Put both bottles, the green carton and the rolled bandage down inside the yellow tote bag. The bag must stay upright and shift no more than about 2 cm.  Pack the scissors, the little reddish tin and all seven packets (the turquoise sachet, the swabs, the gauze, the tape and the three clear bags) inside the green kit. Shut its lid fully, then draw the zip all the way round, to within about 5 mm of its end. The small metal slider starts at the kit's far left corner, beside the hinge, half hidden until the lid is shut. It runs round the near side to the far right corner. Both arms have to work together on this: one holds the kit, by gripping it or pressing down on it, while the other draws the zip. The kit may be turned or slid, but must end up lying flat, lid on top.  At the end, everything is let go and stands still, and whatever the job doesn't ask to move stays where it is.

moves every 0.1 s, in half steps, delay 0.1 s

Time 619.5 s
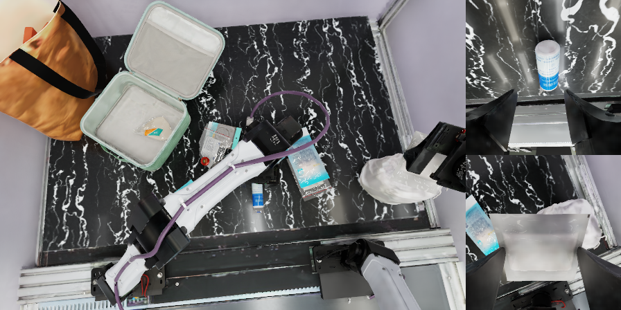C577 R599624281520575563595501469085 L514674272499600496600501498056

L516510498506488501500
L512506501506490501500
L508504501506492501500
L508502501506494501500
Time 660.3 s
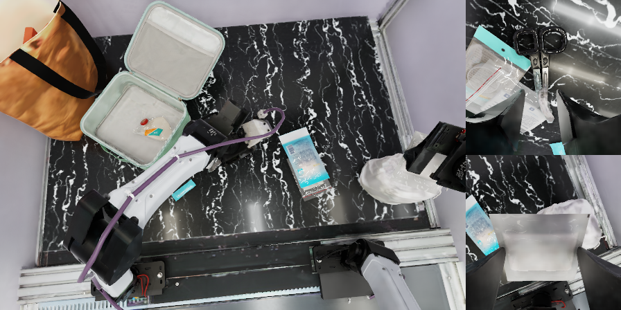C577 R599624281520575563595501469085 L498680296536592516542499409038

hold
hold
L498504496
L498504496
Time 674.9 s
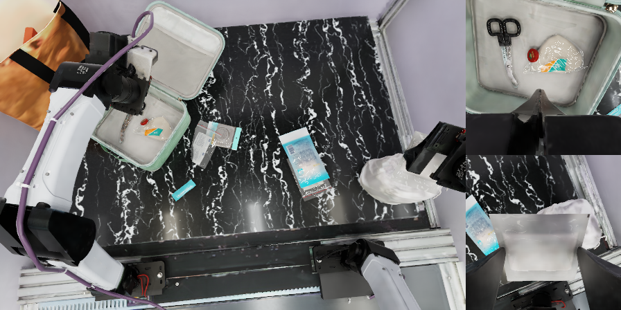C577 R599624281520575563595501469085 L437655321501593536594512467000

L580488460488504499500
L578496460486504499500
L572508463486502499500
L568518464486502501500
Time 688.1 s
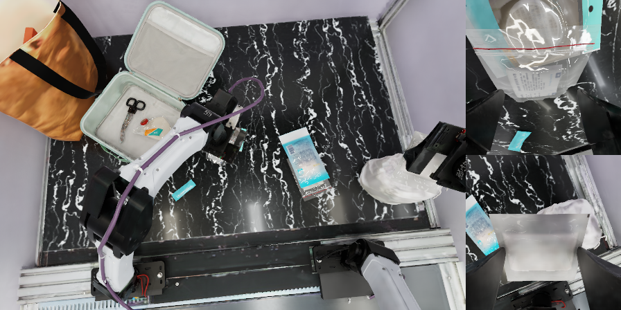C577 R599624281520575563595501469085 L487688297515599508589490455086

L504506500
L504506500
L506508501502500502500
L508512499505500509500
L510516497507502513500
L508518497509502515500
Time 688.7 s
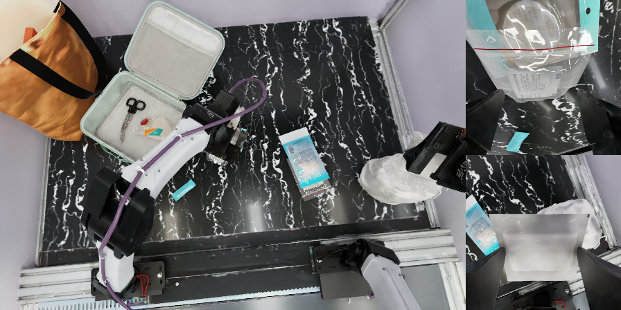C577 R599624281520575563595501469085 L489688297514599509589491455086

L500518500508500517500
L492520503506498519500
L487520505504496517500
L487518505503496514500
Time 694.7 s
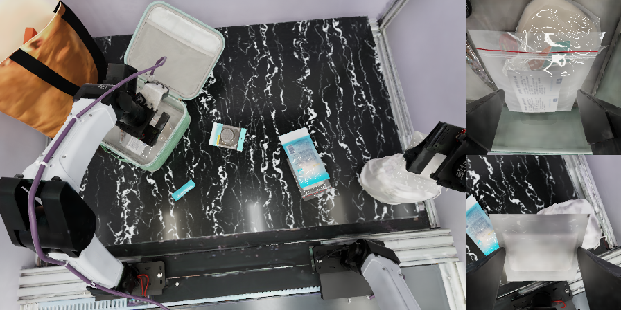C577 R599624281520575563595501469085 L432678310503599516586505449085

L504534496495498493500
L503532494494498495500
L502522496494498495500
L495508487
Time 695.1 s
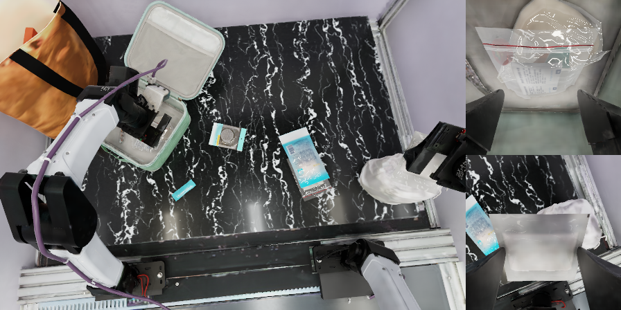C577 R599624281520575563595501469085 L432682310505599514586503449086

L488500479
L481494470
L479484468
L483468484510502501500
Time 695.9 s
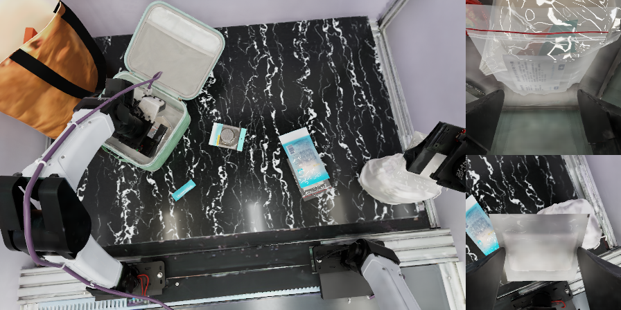C577 R599624281520575563595501469085 L429686303506599510587499450086

L512444525508502501500
L510450519506502501500
L506470501
L507478491
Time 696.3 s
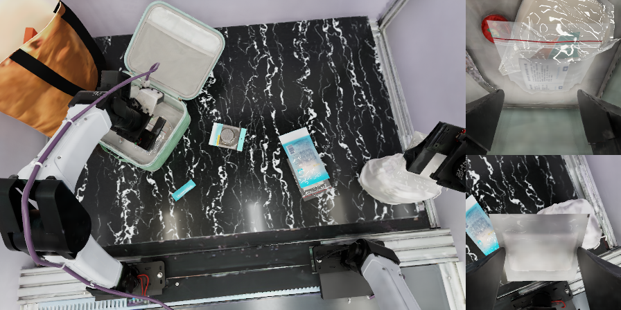C577 R599624281520575563595501469085 L429682307506599514587502450086

L507478495
L508478497
L506480499
L506482501
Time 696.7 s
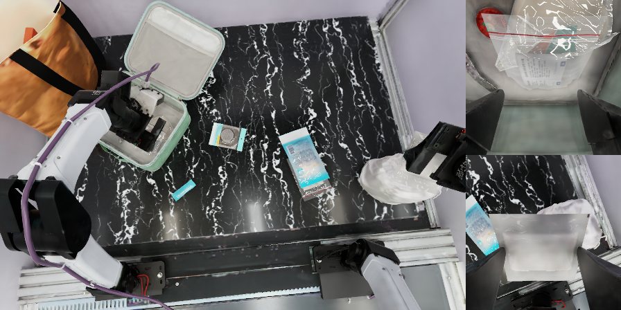C577 R599624281520575563595501469085 L429681306506599512587501450086

L504486500
L502488502
L498488504
L498490504
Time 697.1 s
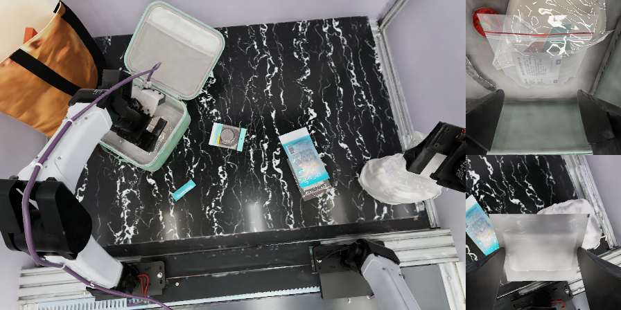C577 R599624281520575563595501469085 L430680306506599511586500449086

L498494504
L498498504
hold
hold
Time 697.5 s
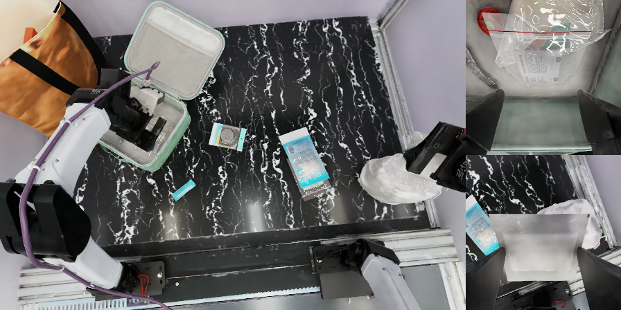C577 R599624281520575563595501469085 L430679306506599513586501449086

hold
L498470502
L500438502
L502412500
L505402492
L520420482494508501500
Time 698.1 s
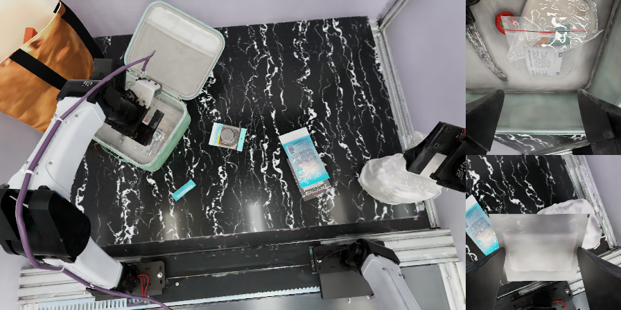C577 R599624281520575563595501469085 L430670309507598516586503450086

L536444477492518501500
L563476476490530501500
L578496480490540499500
L588504487492544497500
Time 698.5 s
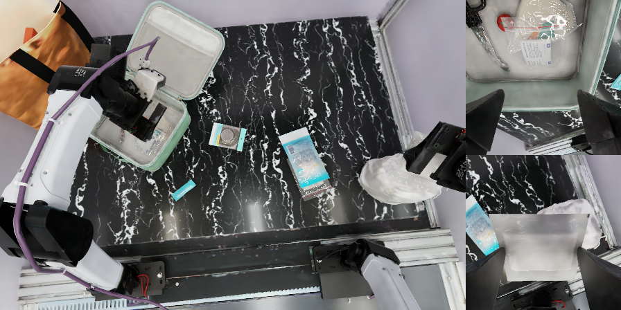C577 R599624281520575563595501469085 L436660309508598516582503443086

L593510495492546497500
L571516497492536497500
L564526498490536497500
L561534494488540497500
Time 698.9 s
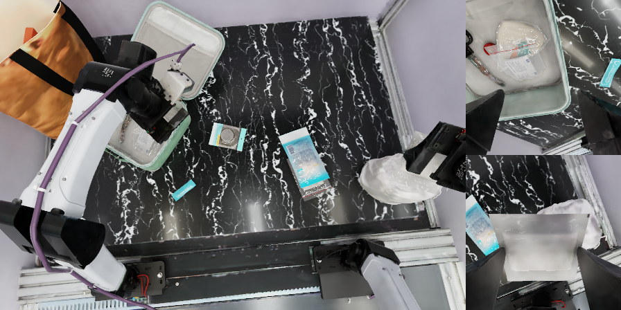C577 R599624281520575563595501469085 L450656309512598517569504428086

L571534497488544497500
L583532498490548497500
L591532497490552497500
L589534495490552497500
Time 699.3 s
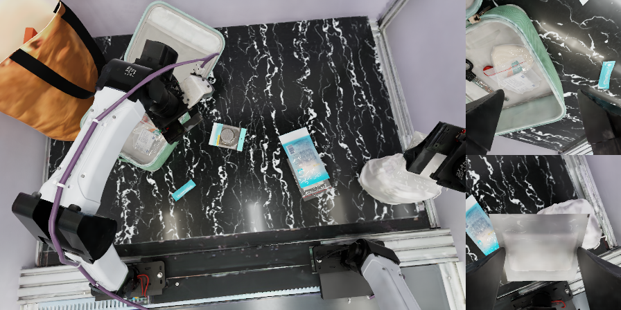C577 R599624281520575563595501469085 L460656310516598514554504416086

L583540496488552499500
L577546496488550499500
L577556496488550499500
L575562491488550499500
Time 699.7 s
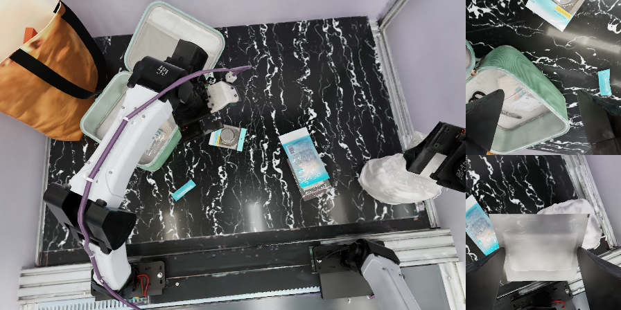C577 R599624281520575563595501469085 L473658311520597511533504406086

L575572491488552499500
L575580493490552499500
L565584492490550497500
L555584493490544497500
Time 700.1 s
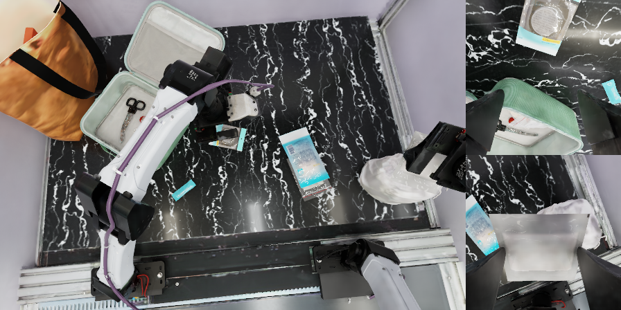C577 R599624281520575563595501469085 L484664311522598505510502401086

L546576499492538497500
L536560504494528495500
L532554505496524496500
L530550503496522496500
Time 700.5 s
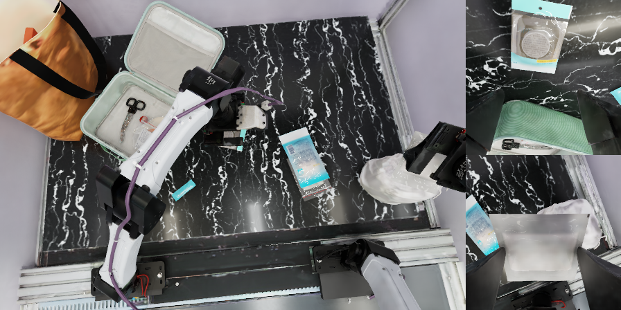C577 R599624281520575563595501469085 L489670310522598499495500400086

L530550503496522496500
L530554501494520495500
L528554499494518497500
L526552499494516497500
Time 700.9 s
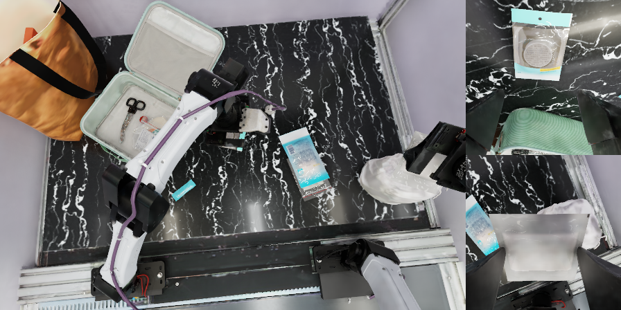C577 R599624281520575563595501469085 L491673311522597498487501401086

L526548499494516495500
L524548498494516495500
L520544498494512497500
L516542498494510497500
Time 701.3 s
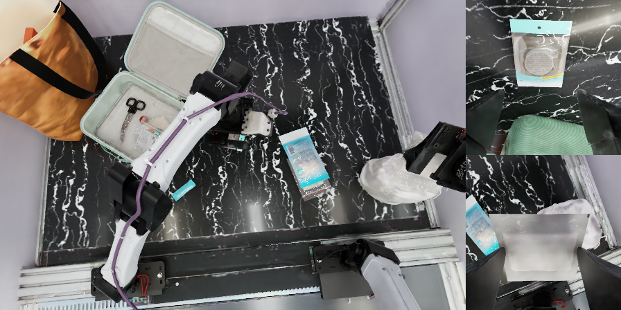C577 R599624281520575563595501469085 L493675311523597497482502402086

L514538497494508497500
L513536495492506497500
L511536495492506497500
L511536495492504497500
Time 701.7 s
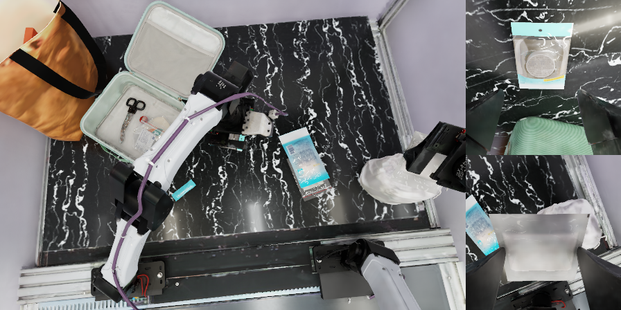C577 R599624281520575563595501469085 L494675312523597497481502402086

L509534495492504499500
L507524495
L504510496
L502498498
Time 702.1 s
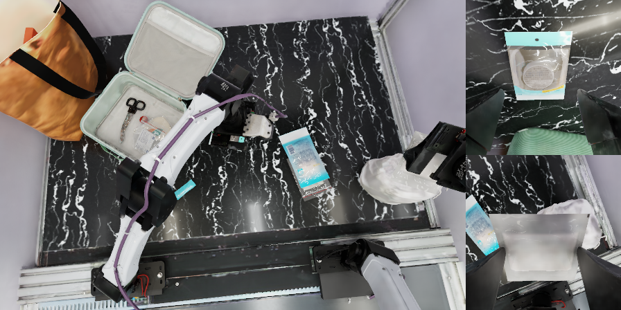C577 R599624281520575563595501469085 L495681311523597493479498402086

L502492500
L500492502
L500492502
L500492502
L498494500
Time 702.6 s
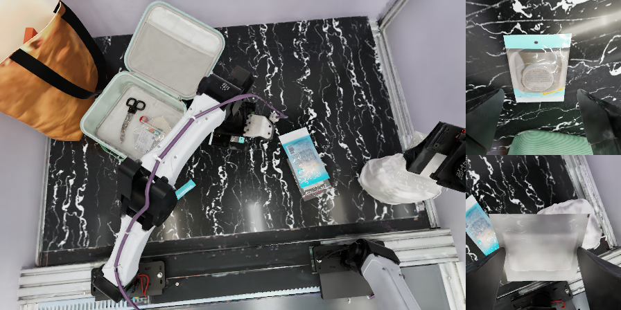C577 R599624281520575563595501469085 L495681311524597493478498402086

L498496500
L498496500
L498496500
L498496500
L498496500
L498496500
L498496500
L498496500
L498496500
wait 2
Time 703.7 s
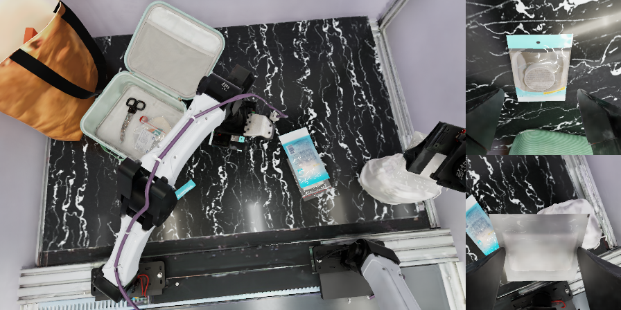C577 R599624281520575563595501469085 L496680311524597494478499402086

hold
L498506500
L498510500
L498514500
L496520498
L498524500
L500524500
L500524502
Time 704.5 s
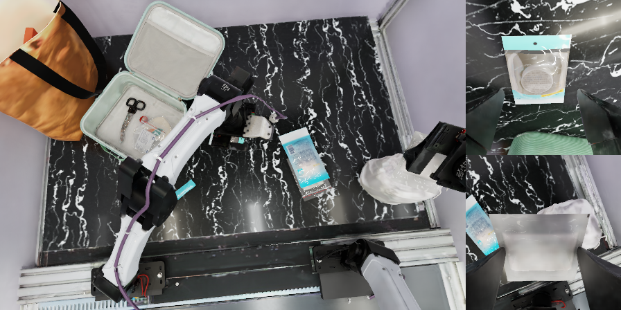C577 R599624281520575563595501469085 L495682311523597492478497402086

L502520504
L502520504
L502520504
L500524502
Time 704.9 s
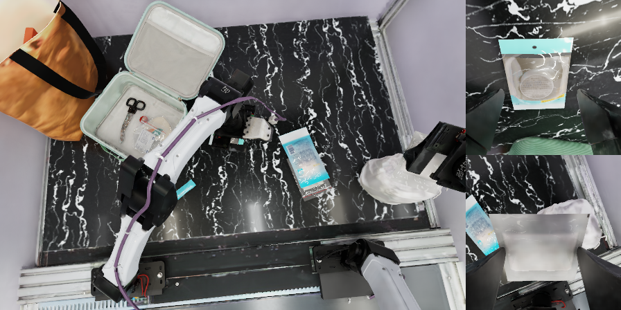C577 R599624281520575563595501469085 L495685311523597492478498402086

L500522502
L500524502
L502522504
L502522504
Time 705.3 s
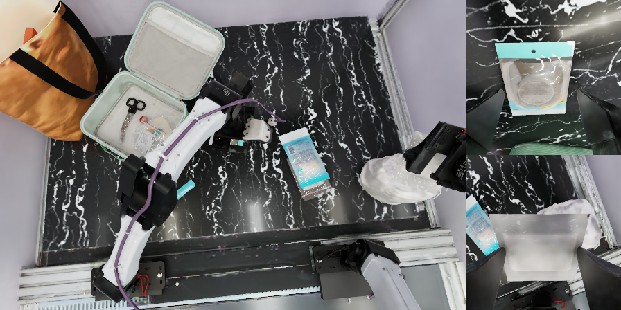C577 R599624281520575563595501469085 L495687311524597492478498402086

L500526502
L500528500
L498528500
L498532500
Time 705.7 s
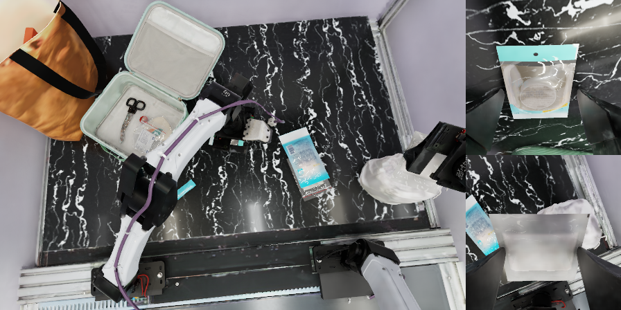C577 R599624281520575563595501469085 L495688311524597493478499402086

L500500500
hold
hold
hold
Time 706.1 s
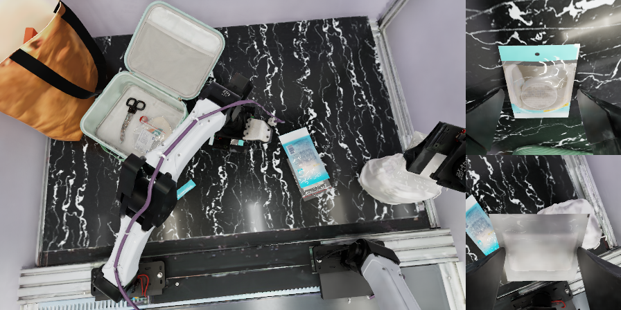C577 R599624281520575563595501469085 L496688311525597494478500402086

L498506498498500500460
L498506498500500500460
L498506498500500500460
L498508496498500502460
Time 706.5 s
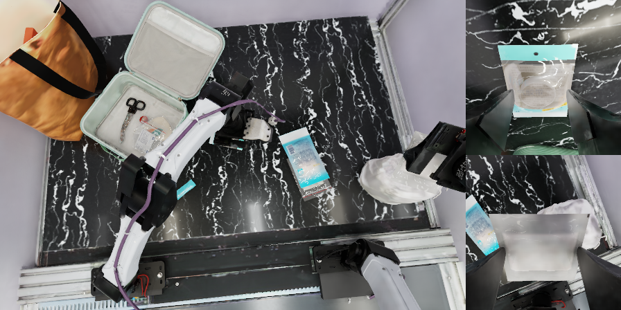C577 R599624281520575563595501469085 L496688312525597494478500402061

L496508496498500502460
L496508496498500502460
L496492496
L496474496
L489450485
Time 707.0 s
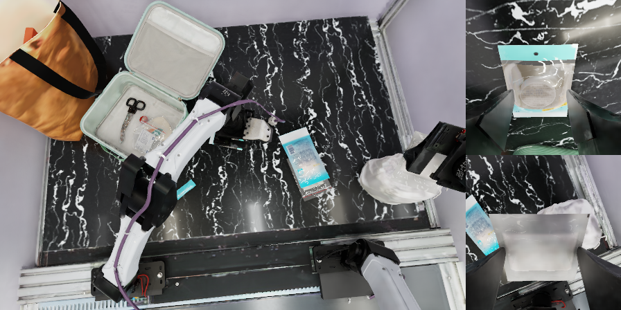C577 R599624281520575563595501469085 L496688311525597494478500402061

L484424476
L486430481
L491436487
L496456496
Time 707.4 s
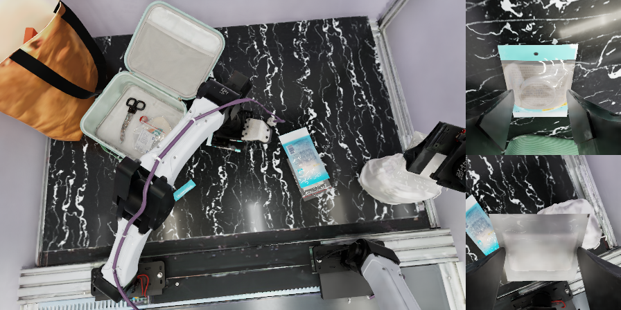C577 R599624281520575563595501469085 L494684309523597492478497402061

L496476496
L496486496
L498486498
L500486500
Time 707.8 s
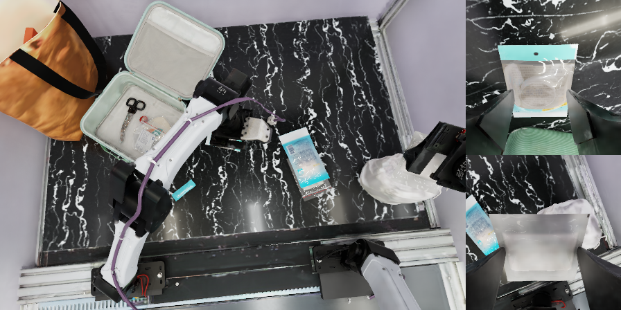C577 R599624281520575563595501469085 L494680308524597493478498402061

L500486502
L500488502
L502492502
hold
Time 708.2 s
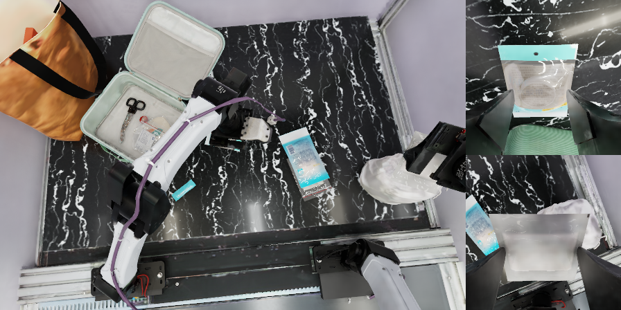C577 R599624281520575563595501469085 L494678308524597494478499402061

hold
L500504502
L500504502
L500504502
L472470503
L443436502
L413410501
L389394507502502498490
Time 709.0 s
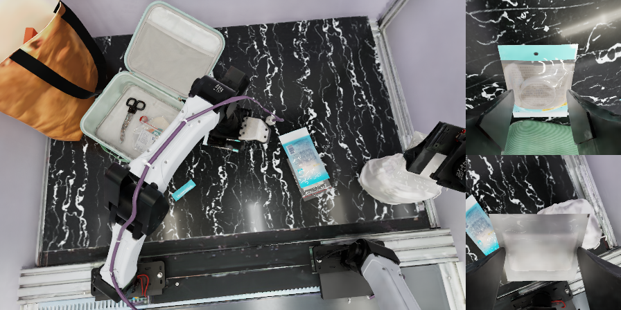C577 R599624281520575563595501469085 L491675308524597493478498403061

L391412509
L403442502
L416474498496508500490
L420496492494508499490
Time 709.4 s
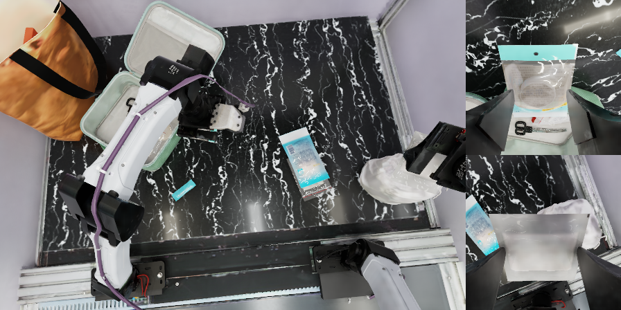C577 R599624281520575563595501469085 L474661310525597497479502402061

L414504492494508499490
L412504495496506500490
L418498500498506498490
L424498500498506496490
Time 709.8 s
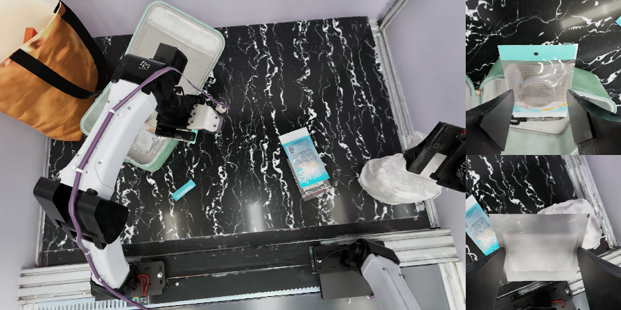C577 R599624281520575563595501469085 L461661310523597494478500403061

L420500498498506496490
L414504496496506498490
L428502495496506498490
L434508495496506498490
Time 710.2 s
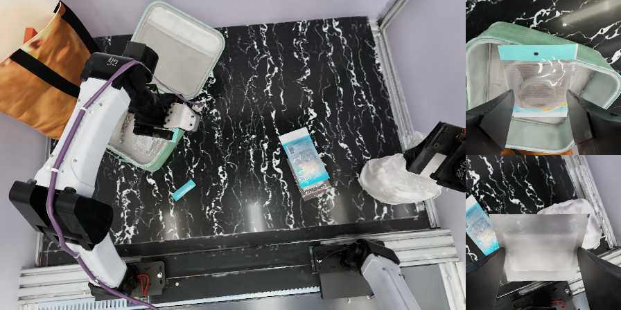C577 R599624281520575563595501469085 L448660311523597495477500403061

L438514494496506498490
L449532491496506498490
L456544494498504498490
L474560499
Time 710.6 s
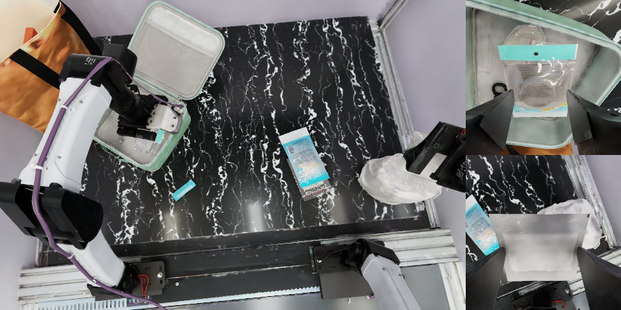C577 R599624281520575563595501469085 L439663309523597492476498403061

L489564509504504496490
L496550516506502497490
L496544520506500497490
L496540520506500497490
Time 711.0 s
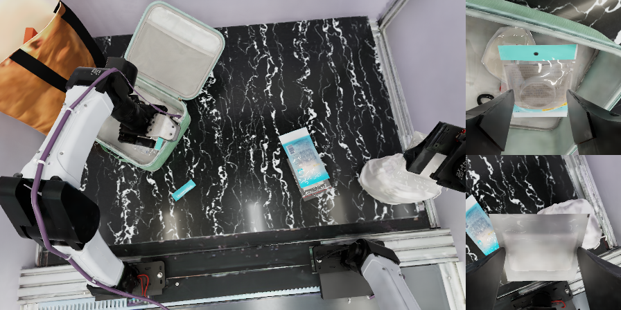C577 R599624281520575563595501469085 L437671308523597490474497404061

L497546514
L495546508
L495540510
L495536510
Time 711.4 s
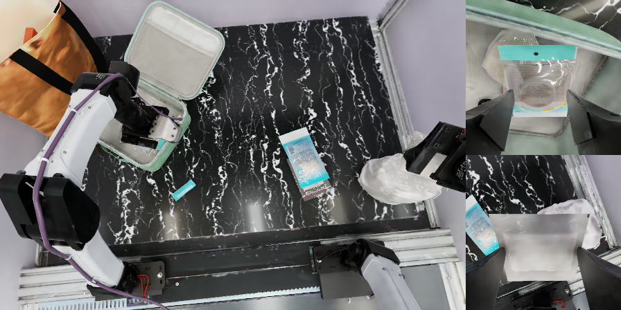C577 R599624281520575563595501469085 L437675309524597492473499404061

L495536508
L495540506
L496542504
L496540504
